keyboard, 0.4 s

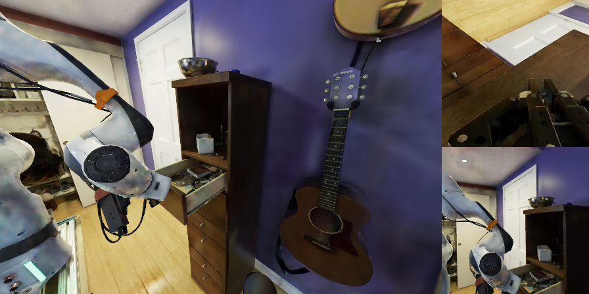R -268 335 473, -20 68 71, -57 -67 48, 12. Camera 489, 0 30 96, 100 0 0

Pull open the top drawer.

> f1 s1 z29
